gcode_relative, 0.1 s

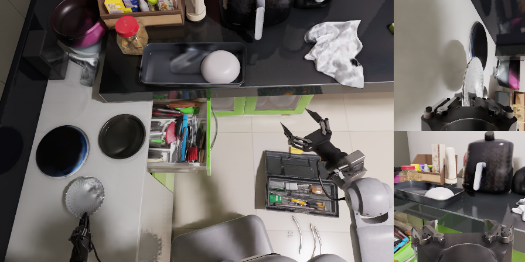R 423 -340 192, 95 21 -25, 23 -97 3, 88. L 336 389 65, 89 -3 -46, 46 -1 89, 11. Camera 146 -37 1004, 37 -1 -93, -26 -96 -10

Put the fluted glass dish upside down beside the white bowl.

T2 G91 G1 X-0.2 Y-0.1 Z3.7 A0.0 B0.0 C0.0 S0.0
